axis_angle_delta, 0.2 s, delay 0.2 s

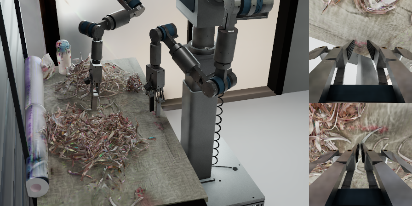R 512 -6 51, 14 10 -99, 4 -99 -10, 6. L 265 151 83, 1 0 -100, 34 -94 0, 36. Base. Camera 715 1717 1109, -24 -82 -52, -96 28 0

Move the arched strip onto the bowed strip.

right position: -3.6 0.5 -0.8; rotation: -0.49 0.87 -0.05 3.3; gripper: 0.0
left position: 0.0 0.0 0.0; gripper: 3.7
base: 0.0 0.0 0.0
